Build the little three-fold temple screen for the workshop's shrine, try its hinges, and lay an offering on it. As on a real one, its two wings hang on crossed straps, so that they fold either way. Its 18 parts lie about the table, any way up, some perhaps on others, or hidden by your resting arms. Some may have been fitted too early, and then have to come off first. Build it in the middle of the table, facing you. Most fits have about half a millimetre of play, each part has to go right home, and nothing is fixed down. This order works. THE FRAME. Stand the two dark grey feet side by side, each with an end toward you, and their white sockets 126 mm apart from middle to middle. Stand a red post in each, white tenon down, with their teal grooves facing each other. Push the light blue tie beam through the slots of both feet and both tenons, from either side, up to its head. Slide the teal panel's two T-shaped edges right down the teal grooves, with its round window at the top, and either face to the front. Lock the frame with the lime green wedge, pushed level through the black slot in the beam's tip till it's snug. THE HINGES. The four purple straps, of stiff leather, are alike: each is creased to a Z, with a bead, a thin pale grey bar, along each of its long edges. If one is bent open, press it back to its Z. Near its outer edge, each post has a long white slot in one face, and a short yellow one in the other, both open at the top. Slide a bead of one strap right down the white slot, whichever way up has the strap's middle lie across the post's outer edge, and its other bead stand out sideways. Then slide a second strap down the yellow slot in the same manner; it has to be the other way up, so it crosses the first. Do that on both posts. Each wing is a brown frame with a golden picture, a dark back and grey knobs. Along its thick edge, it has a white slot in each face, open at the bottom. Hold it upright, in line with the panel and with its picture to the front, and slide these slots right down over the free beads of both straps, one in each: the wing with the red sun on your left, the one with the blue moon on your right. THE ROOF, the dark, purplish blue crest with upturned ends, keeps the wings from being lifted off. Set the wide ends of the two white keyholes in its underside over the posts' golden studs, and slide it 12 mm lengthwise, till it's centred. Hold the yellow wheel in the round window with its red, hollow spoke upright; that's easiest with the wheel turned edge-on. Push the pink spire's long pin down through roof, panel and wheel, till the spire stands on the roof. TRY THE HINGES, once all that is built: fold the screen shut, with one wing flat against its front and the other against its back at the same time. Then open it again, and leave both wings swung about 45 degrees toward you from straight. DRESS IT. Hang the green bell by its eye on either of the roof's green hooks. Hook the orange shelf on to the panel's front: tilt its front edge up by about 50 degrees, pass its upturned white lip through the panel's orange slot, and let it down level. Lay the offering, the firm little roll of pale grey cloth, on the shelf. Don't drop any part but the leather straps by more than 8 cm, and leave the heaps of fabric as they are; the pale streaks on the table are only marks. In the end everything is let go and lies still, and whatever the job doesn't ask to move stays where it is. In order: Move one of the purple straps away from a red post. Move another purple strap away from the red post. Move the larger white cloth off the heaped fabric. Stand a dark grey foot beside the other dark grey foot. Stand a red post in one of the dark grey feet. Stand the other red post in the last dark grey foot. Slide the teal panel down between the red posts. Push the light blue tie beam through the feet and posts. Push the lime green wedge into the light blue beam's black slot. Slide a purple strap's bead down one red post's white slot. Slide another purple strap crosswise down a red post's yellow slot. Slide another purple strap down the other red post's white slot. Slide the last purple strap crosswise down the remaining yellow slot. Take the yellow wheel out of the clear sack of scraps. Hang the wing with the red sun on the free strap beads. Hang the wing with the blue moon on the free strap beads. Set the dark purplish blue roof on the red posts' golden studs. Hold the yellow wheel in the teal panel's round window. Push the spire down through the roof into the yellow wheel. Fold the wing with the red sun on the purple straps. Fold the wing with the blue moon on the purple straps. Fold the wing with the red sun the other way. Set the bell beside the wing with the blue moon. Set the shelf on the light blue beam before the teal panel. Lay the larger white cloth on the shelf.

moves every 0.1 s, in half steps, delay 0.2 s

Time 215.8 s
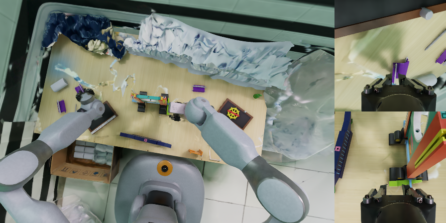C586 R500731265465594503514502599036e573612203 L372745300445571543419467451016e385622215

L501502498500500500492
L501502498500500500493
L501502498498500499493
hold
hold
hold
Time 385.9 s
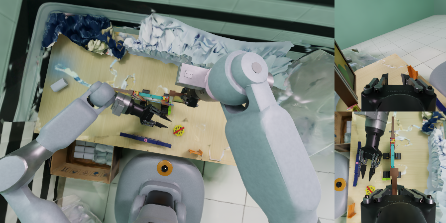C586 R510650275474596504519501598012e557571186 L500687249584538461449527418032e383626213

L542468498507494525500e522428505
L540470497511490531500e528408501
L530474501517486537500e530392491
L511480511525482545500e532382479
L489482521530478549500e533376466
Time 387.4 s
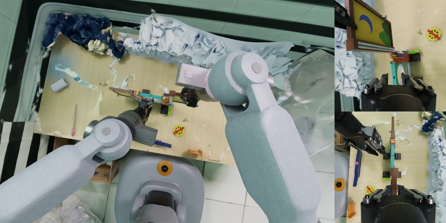C586 R510650275474596504519501598012e557571186 L484669270523590537471543414032e398569191

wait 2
R501502503
R500502504498500499490
R501504503
R500508500
R502510501
R502510501
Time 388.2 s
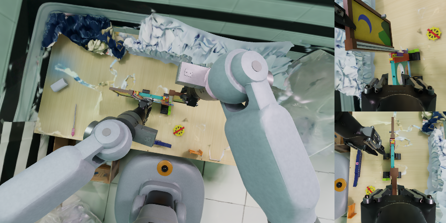C586 R510650276474596504520501598012e557572187 L484670270522590537471543414032e398568191

R502510501
R503510499
R501510498
R501510498
R500510500
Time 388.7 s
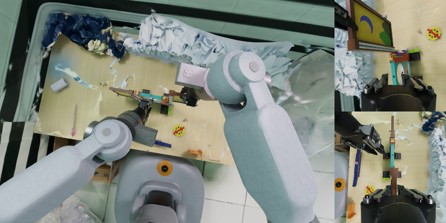C586 R510652276474596504519501598012e557572187 L484670270522590537471543414032e398568191

R500508500
R500506500
R501504498
hold
hold
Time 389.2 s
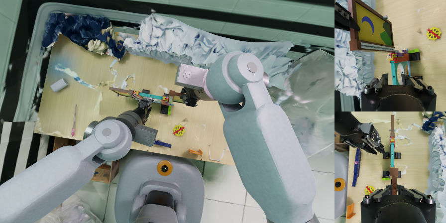C586 R510653276474597504519501598012e557572187 L484670270522590537471543414032e398568191

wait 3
R500502500
R500512500
R500524500
R500530500
R499530497
R499528497
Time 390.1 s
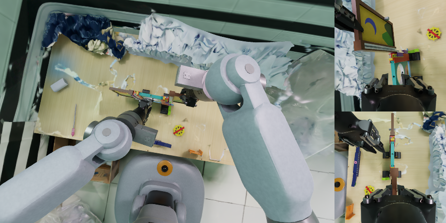C586 R510657276474597504520502598012e558573188 L484670270522590537471543414032e398568191

R499528497
R498528499
R498528499
R499526497
R499522497
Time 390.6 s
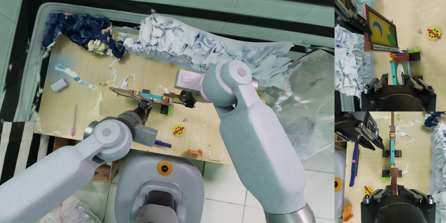C586 R510664276474597504520502598012e559575189 L484670270522590537471543414032e398568191

R498518499
R500510500
R500508500
R500508500
R498510499
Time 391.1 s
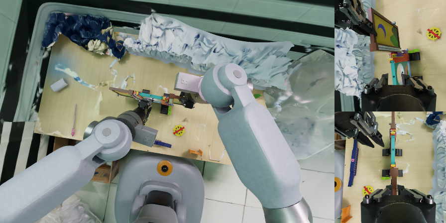C586 R510668276474597504520502598012e560577190 L484670270522590537471543414032e398568191

R498510499
R498508499
R500508500
hold
hold
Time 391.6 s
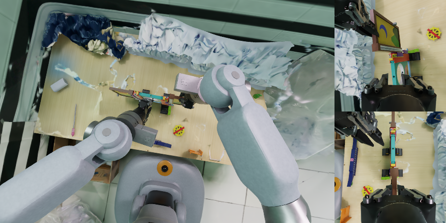C586 R510671275474597504520502598012e561577190 L484670270522590537471543414032e398568191

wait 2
R498500499
R498502499
R498504499
R500506500
R500506500
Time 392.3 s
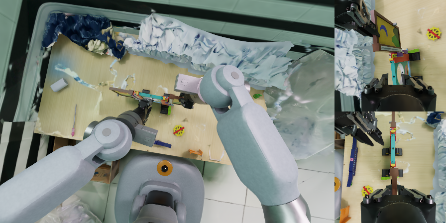C586 R510671275474597504519502598012e561578190 L484670270522590537471543414032e398568191

R498506499
R498506499
R500508500
R500508500
R500506500
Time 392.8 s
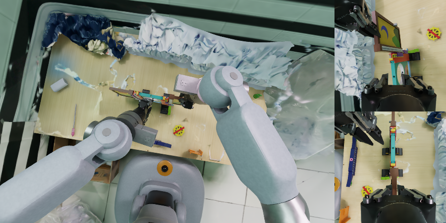C586 R510673276474597504519502598012e561578191 L484670270522590537471543414032e398568191

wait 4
R498502499
R499502497
R501512498
R500522500
R499530497
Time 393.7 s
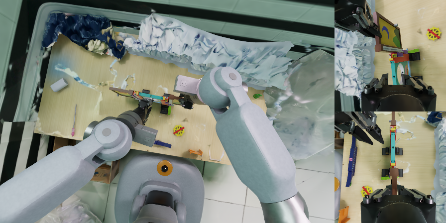C586 R510674275474596504519501598012e561579191 L484670270522590537471543414032e398568191

R499530497
R501530498
R501530498
R501530498
R501530498
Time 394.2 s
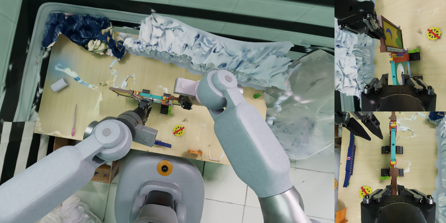C586 R510682275474596504519501598012e562581193 L484670270522590537471543414032e398568191

R501530498
R501530498
R501528498
R501526498
R501518498e512512503
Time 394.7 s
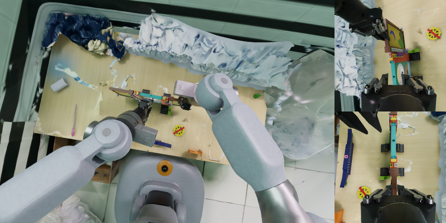C586 R510689275474596504519501598012e563584194 L484670270522590537471543414032e398568191

R501516498e512512503
R499514497
R499514497
R501512498
R501512498
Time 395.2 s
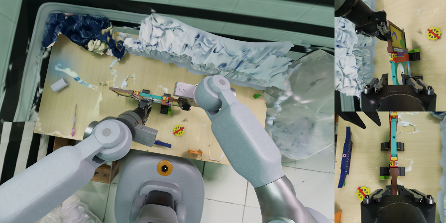C586 R510692275474596504519502598012e564587196 L484670270522590537471543414032e398568191

R501510498
R501508498
R501508498
R501508498
R501506498
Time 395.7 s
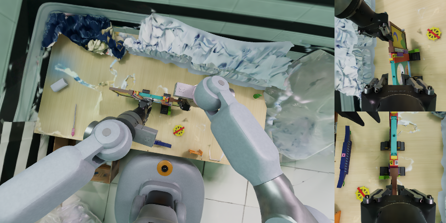C586 R510694275474596504520502598012e564588196 L484670270522590537471543414032e398568191

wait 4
R500500500500500500515
R501498498500500500515
R501496498500500500512
R503492503
R512460503
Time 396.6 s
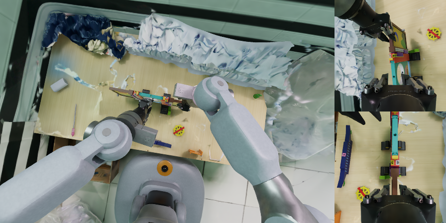C586 R510695275474596503519502598025e565587196 L484670270522590537471543414032e398568191

R519430501
R514444508
R507476509
R503494503
R504494502
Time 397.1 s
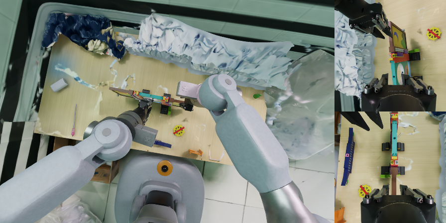C586 R512687275474596503519502598025e565584193 L484670270522590537471543414032e398568191

R503494503
R501496503
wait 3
L493520497496502498500e494506504
L474572483485504494500e479526520
L446640457470502490500e458554535
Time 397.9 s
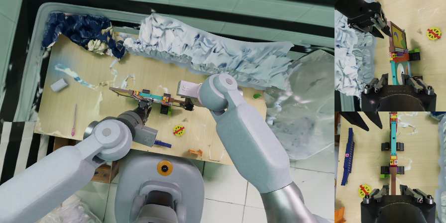C586 R512686275474596504519502598025e565584193 L484670270523590537470542414032e396571192

L428694421457502485500e444578542
L425712383450502480500e438590540
L426704353449498477500e438594531
L439670343453494479500e442588520
L454624358460494482500e455572510
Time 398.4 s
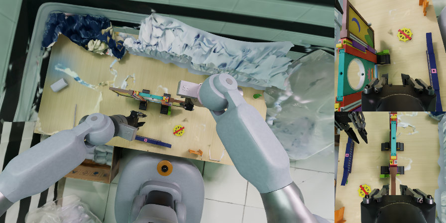C586 R512686275474596504519502598025e565584193 L469713248540592503472515405032e386585199

L476572406475496488500e472544504
L488530461491498496500e488518502
L499506493
hold
hold
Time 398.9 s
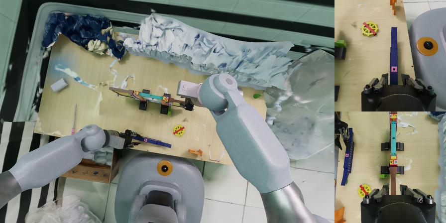C586 R512686275474596504519502598025e565584193 L463730228548587487476499403032e379597201

hold
L504506500
L509514499
L512524496
L514528497
L515528495
L512524496
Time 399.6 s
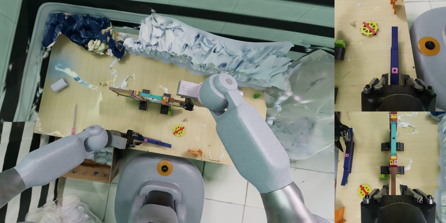C586 R512686275474596504519502598025e565584193 L465735228548587488476500403032e380599204

L510518496
L507510499
L504508500
L504510500
L505510498
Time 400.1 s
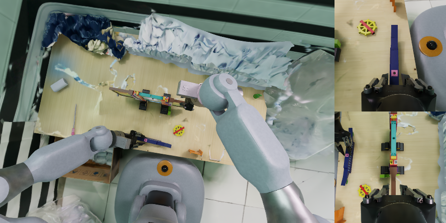C586 R512686275474596504519502598025e565584193 L468739227548587488476500403032e383602207

L507508499
L506508500
L504510500
L502508501
L502504501500500500468
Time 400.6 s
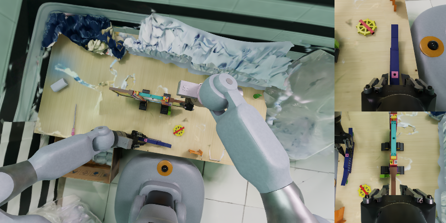C586 R512686275474596504519502598025e565584193 L469741227548587488476500403032e384603209

L502500501500500500468
L500500500500500500480
L500500500500500500481
L500500500500500500481
L500500500500500500481
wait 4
L500482504e497490492
L498436514e484464470
L498382521e470436442
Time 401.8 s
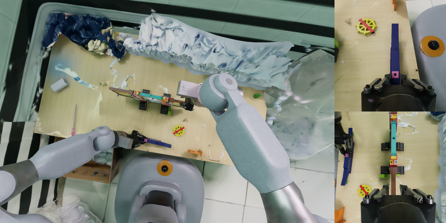C586 R512686275474596504519502598025e565584193 L469740226548587487475499403020e383601206

L501344518e460424419
L504338502e457432409
L506360490e463448416
L505408487e476470443
L503460493e489488474
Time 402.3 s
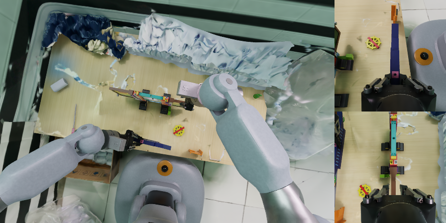C586 R512686275474596504519502598025e565584193 L469706227548587487476499403020e376589193

L501492498
hold
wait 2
R499494508504502500500e500494496
R493478532519506497500e493478486
R489458554532508491500e486460477
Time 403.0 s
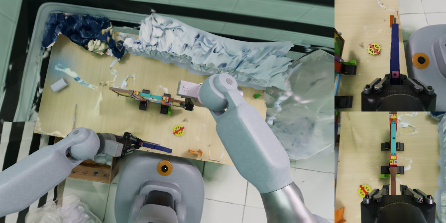C586 R513686276474596505520500598025e565582192 L469701227548587488475500403020e374586187

R488444556537510489500e480452470
R491442548534510490500e482456471
R499460528522506494500e488470478
R499484508508502497500e493486491
hold
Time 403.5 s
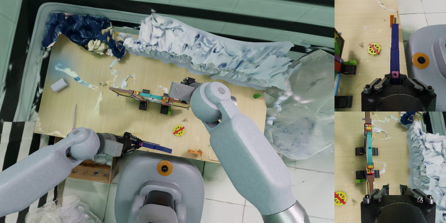C586 R511673289482592534528472592025e562575188 L469701227548587488476500403020e374586187

hold
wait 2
R506504502503498499500e504502500
R522510509506498496500e514504497
R545516516512498492500e528508494
R564522522519496486500e541512491
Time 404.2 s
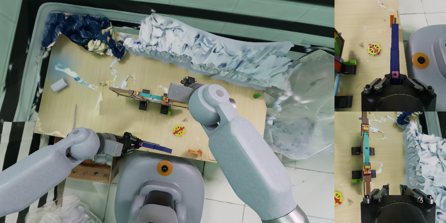C586 R513674290484592536526469591025e563574186 L469701227548587488476500403020e374586187

R575526522524494484500e553516487
R575526522528490483500e561522482
R570522520532486485500e569526479
R557516514536482486500e573532474
R539506505539480488500e576536468
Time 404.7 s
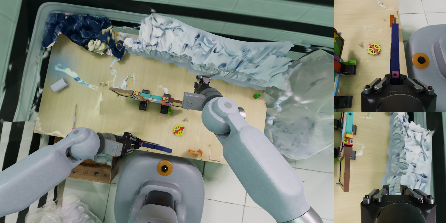C586 R532677299494581559512442580025e576579182 L469701227548587488476500403020e374586187

R515494495542476491500e577540464
R489482480545470497500e578542458
R465466464547468502500e575544455
R446452446546468508500e570546451
R430436428547466513500e564548448
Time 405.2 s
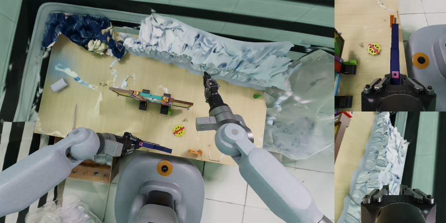C586 R534670299482548586490412547025e594588173 L469701227548587488476500403020e374586187

R426426412545468516500e558548448
R424416400544470518500e552546448
R428412391541470521500e544542451
R437414390537472521500e537538452
R451422398531478519500e530534458
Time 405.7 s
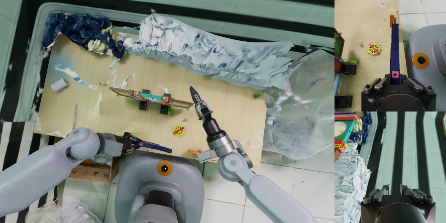C586 R515647277452503588496400501025e608599160 L469701227548587488476500403020e374586187

R463434411526482517500e522528466
R474450431518486514500e515520474
R487472458510492508500e509512484
R496490483e505506493
hold
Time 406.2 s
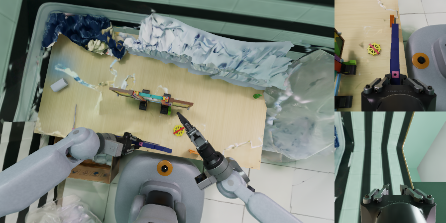C586 R506631258441478577510402480025e614605153 L469701227548587488476500403020e374586187

hold
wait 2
R506516507499502502500e498504510
R518560525497506501500e492512536
R533622541494510500500e481528568
R539676542492510499500e473548593
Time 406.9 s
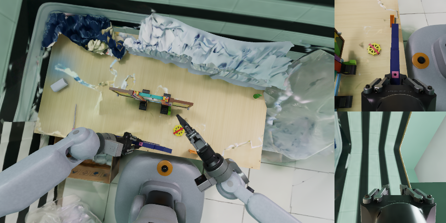C586 R507634259442477578511403479025e613609157 L469701227548587488476500403020e374586187

R534710522491508496500e465570602
R524720495491504494500e460588598
R510702470494498493500e458594582
R500664459496496494500e462586560
R496604468e474560537
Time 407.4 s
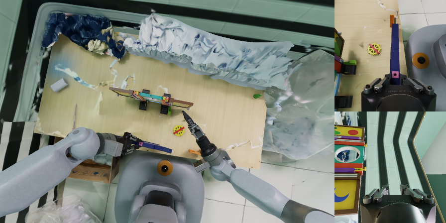C586 R514679261445480581509402482025e606621175 L469701227548587488476500403020e374586187

R498548484e488528514
R501512498
hold
hold
hold
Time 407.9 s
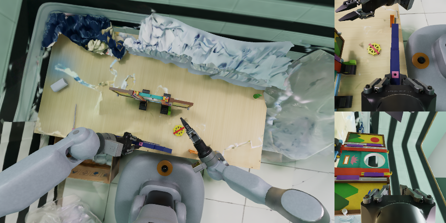C586 R513692257444482581508402483025e602631182 L469701227548587488476500403020e375585188

L498488516e504496502
L493458560500496506490e519486508
L495414608503494510490e536474517
L508374635506494507490e546466519
L522352626504492502490e551466519
L532356597503494499490e545472516
L525400562e530482510
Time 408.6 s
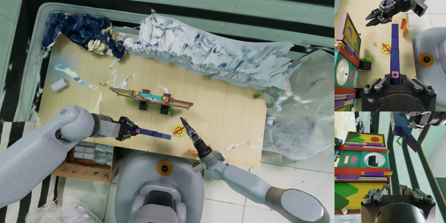C586 R513692257444482581507402483025e602631182 L469679248544589487480496402020e381581190

L514456529e514492503
L503492508
hold
hold
hold
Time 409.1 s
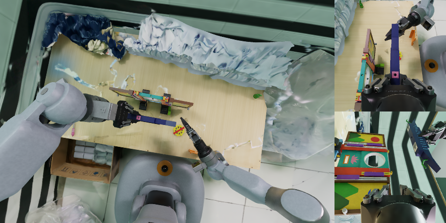C586 R513692257444482581507402483025e602631182 L472666256545589489481497402020e388578194

L504504512501500498490e505502509
L508514544e524510531
L514532581500498496490e548520558
L521546603e564534576
L519556607502500496490e568544577
L521550591e560544565
L512534561503502499490e539532542
